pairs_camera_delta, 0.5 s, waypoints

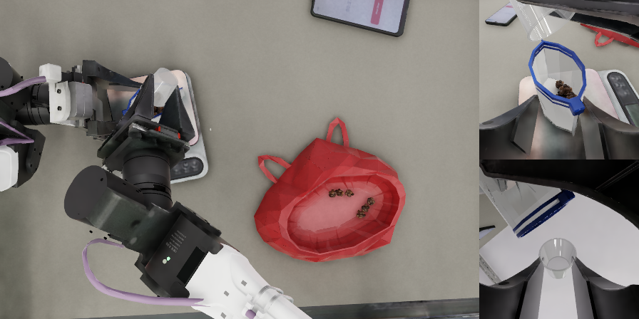R -106 -89 555, -14 -83 53, -74 -27 -62, 34. L -141 -82 641, 99 -4 12, 4 100 -2, 49. Camera 706, 9 -2 -100

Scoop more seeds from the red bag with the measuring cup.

R: position x=+2 y=+2 z=+0 rotation rx=+3.1 ry=+1.7 rz=+1.6 grip=-10 | L: position x=+0 y=+0 z=+0 grip=-5
